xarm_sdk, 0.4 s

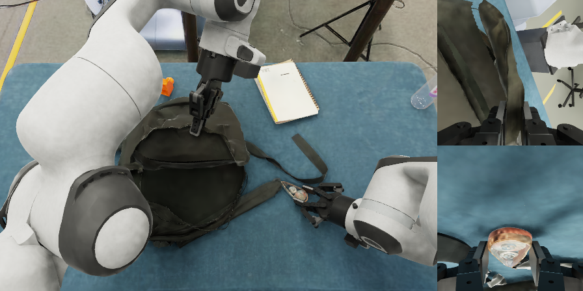R 414 -244 24, 48 55 -68, -76 65 -1, 35. L 508 35 265, -70 30 -65, -55 35 76, 11. Camera 210 -9 852, 39 0 -92, 0 -100 0
right.set_servo_cartesian([413.8, -243.6, 24.1, -179.6, 47.0, -130.2])
right.set_gripper_position(350)
left.set_servo_cartesian([507.9, 34.6, 265.2, 130.6, -4.6, -116.9])
left.set_gripper_position(113)

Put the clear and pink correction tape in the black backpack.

right.set_servo_cartesian([413.2, -212.7, 89.2, -179.6, 46.9, -130.9])
right.set_gripper_position(2)
left.set_servo_cartesian([508.1, 34.7, 265.2, 130.6, -4.6, -116.9])
left.set_gripper_position(0)
